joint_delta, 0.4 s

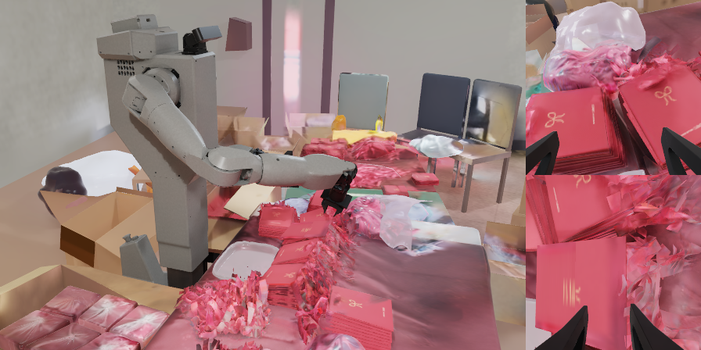R joints -64 -26 77 66 -12 -37 80, 633 -20 176, -29 37 -88, 95 0 -31, 33. L joints -31 10 0 -126 -1 26 2, 447 234 184, 93 -6 -35, -12 -98 -15, 81. Camera 952 -1661 925, -31 89 -34, 94 34 0

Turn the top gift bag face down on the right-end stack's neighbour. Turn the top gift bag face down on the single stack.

R531383482712537444346508 L479602446482396479519490
